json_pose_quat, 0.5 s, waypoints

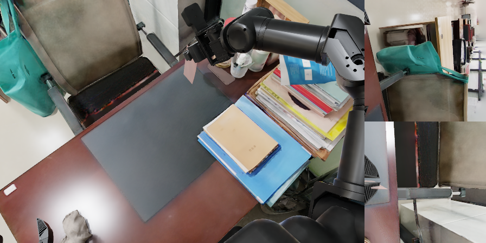R 637 -344 162, 57 -1 -82, -1 -100 0, 4. L 475 336 206, 93 -27 -27, -28 -96 0, 94. Camera 174 53 965, 32 -25 -91, -62 -78 0
{"right": {"position": [0.637, -0.344, 0.162], "rotation": [0.002, 0.954, -0.007, 0.300], "gripper": 0.004}, "left": {"position": [0.475, 0.336, 0.206], "rotation": [0.084, 0.788, -0.112, 0.600], "gripper": 0.094}}

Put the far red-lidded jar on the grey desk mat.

{"right": {"rotation": [0.003, 0.954, -0.008, 0.300], "gripper": 0.033}}
